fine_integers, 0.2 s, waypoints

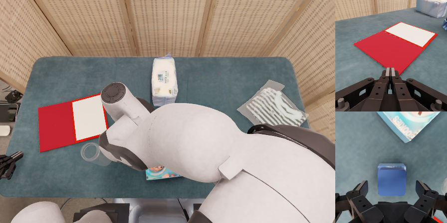R 388 113 80, -1 -1 -100, -80 60 0, 85. L 274 576 72, 72 -48 -50, -56 -83 -1, 1. Camera 157 -23 868, 36 -1 -93, 0 -100 1
38807,11285,7983,14034,-27916,101,8479,27385,57576,7184,23886,-7311,13812,132

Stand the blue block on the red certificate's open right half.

39010,11566,4864,14046,-28040,-11,8477,27385,57575,7184,23903,-7329,13805,0
